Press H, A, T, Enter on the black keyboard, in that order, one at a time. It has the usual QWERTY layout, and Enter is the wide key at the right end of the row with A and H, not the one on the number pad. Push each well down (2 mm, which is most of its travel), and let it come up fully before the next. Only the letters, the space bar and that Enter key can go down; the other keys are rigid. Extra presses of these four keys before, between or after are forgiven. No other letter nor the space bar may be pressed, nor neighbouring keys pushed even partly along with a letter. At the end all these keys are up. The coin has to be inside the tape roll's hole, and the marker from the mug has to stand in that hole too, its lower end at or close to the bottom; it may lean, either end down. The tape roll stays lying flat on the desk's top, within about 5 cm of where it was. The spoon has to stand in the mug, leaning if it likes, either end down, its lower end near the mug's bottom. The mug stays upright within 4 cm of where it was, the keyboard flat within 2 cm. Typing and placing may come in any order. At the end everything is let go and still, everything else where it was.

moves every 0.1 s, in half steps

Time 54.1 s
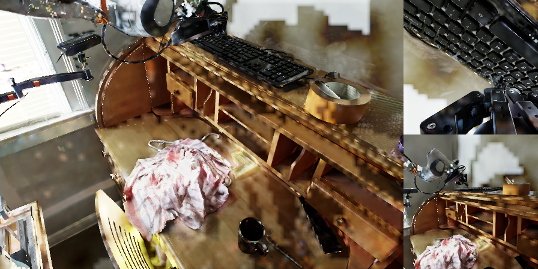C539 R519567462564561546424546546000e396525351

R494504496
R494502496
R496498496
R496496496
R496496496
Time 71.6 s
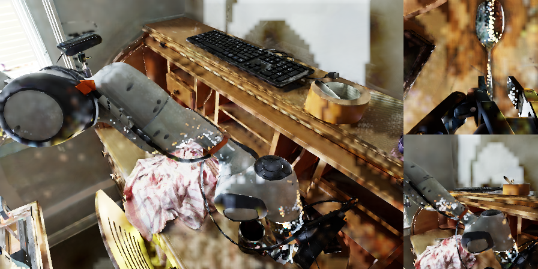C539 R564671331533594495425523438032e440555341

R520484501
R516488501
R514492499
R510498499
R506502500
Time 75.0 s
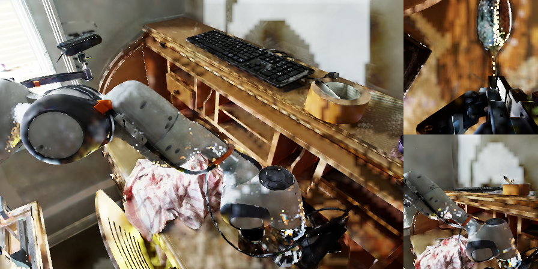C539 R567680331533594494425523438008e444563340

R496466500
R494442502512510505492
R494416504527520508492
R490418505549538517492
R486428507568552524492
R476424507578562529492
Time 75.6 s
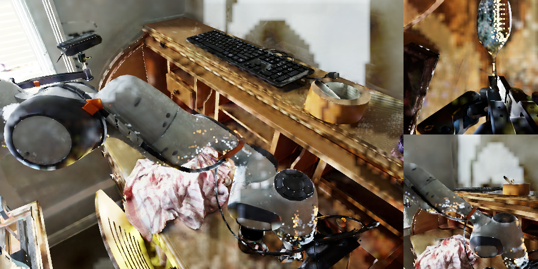C539 R567673332527596511414529459008e444559334

R468418508580564533492
R451386513576562537492
R435354522573558540492
R428326527562552538492
R422312527556544537492
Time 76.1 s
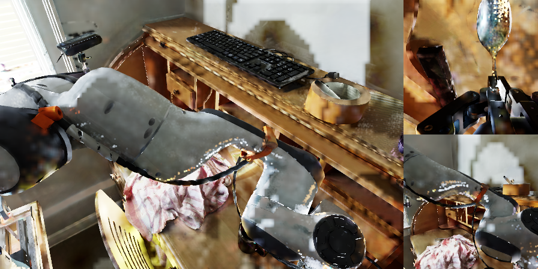C539 R563655333519587545402518507008e443550320

R421320525544534533492
R423334521536526530492
R433370516523518523492
R443400514517514519492
R449440511509508513492
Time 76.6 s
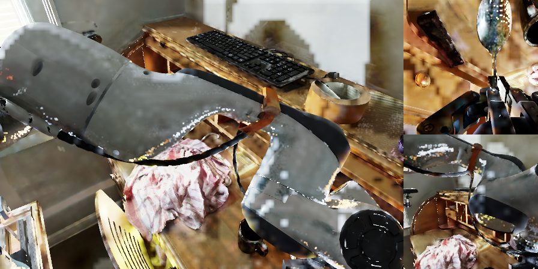C539 R558630335517580558403504522008e436539315

R454468509507506512492
R458482505503502510492
R460486502502502508492
R464484502502502508492
R464484502502502508492
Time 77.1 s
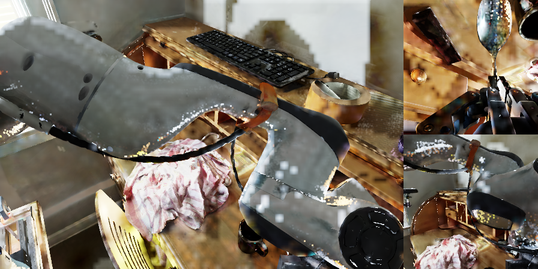C539 R557629336516579559403502524008e435537315

R468484500502502506492
R474488500
R482494497
R490500499
R498506498
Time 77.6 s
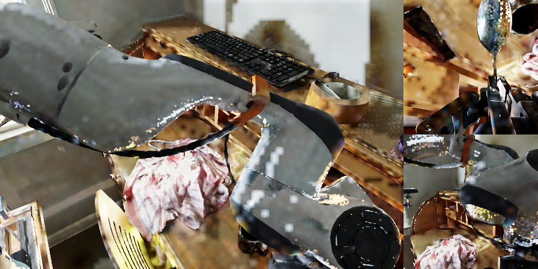C539 R553626336515578561403499525008e432534314

R502508500
R504506500
R506504498
R508504496
R508504496
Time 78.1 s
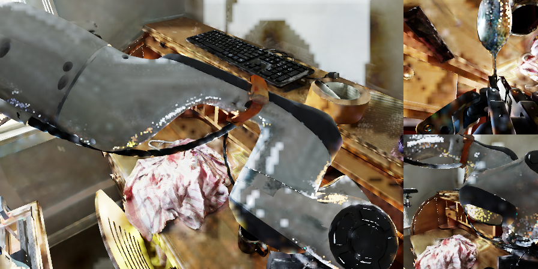C539 R552627336514578560403499524008e432534315

R508504496
R508502498
R508502500
R508502500
R508502500
R495506516504500498492
R480510535510500497492
R458514563518500495492
R437516586528500492492
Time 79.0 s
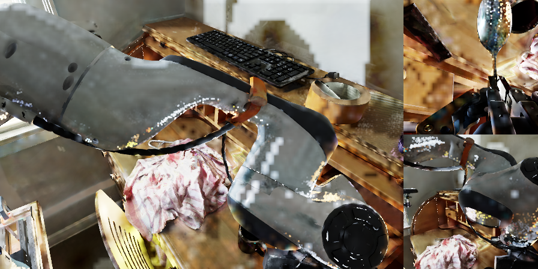C539 R551629341514577563403498524008e431534315

R420516597531500488492
R408512598533500488492
R418526571527500488492
R431540546519500489492
R451558517511502491492
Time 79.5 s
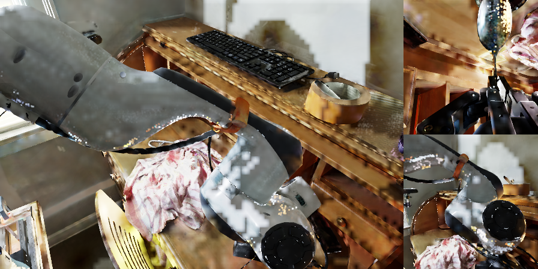C539 R540637355516566573403497524008e429532317

R466570502507502492492
R480570495506502494492
R490572495506500494492
R496566494506500494492
R498562496505500492492
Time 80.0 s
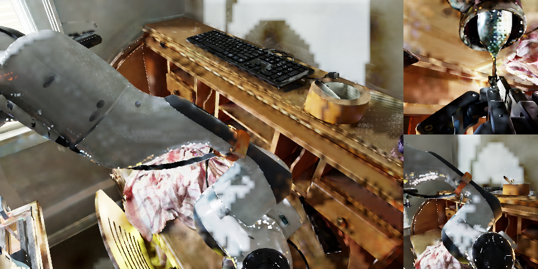C539 R536651354516566574403496524008e432535317

R502554498505500492492
R506548498505502492492
R508528502505502492492
R510512501505502492492
R510500503505500492532
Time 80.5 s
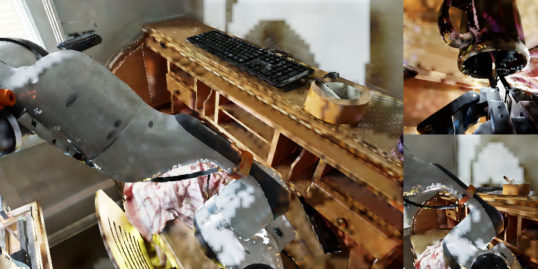C539 R536659353516566574403497524009e435538317

R510494503505500492532
R508494505506500494531
R506496502504500494521
R499490484504500496512
R494482466
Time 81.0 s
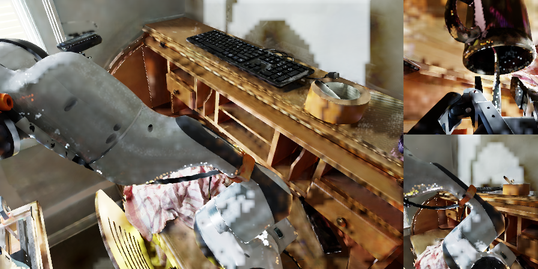C539 R537658353518564575403500524041e435538315

R484464443502500500508
R476444429502500502508
R467424422502498502521
R457410419500496504515
R450418433500496504519
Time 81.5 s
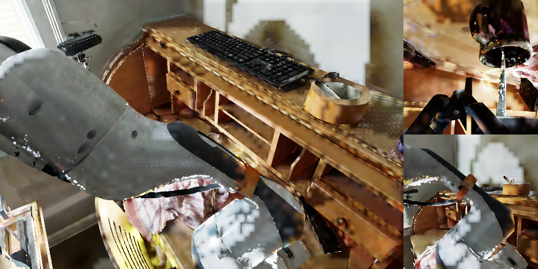C539 R539650339521562575403502525062e433535311

R447432451500496506509
R450456475498496508506
R453476493499496510500
R458488503499496510500
R460492504501498512500
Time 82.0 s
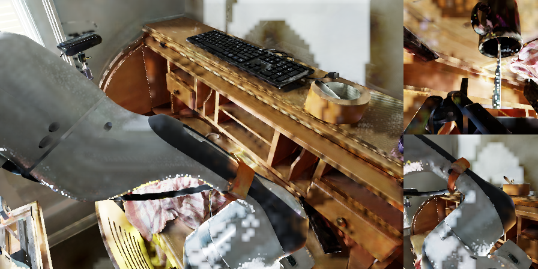C539 R537644334522562575403504525070e429532309

R462492504501498510500
R464490504501498510500
R470488502498498508500
R480488499
R490492499
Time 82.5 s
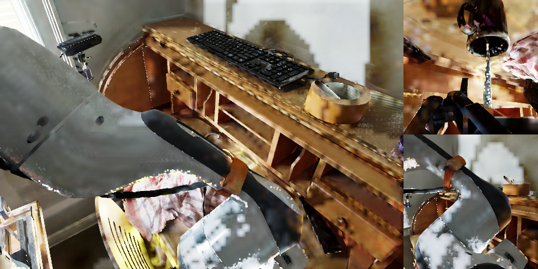C539 R532642335518563575403500524070e427530309

R496496500
hold
R502506500
R504506500
R504504500
R506504500
R506504500
R506504500
R506504500
R506504500
R506504500
R506504500
R506504500
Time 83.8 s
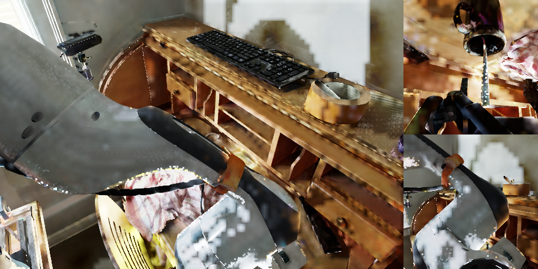C539 R531642335518563575403499524070e427529309

R506502500
R506500500
R506500500
hold
hold
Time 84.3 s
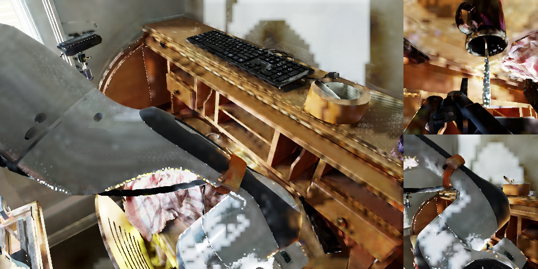C539 R532642335518563575403499524070e427530309

hold
hold
hold
hold
hold
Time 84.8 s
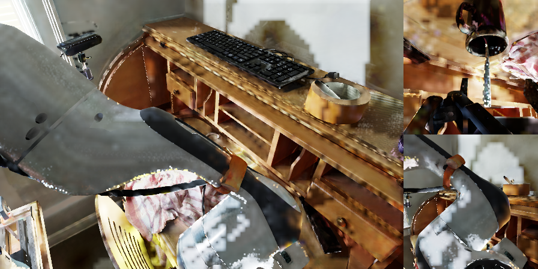C539 R532642335518563575403499524070e427530309

done
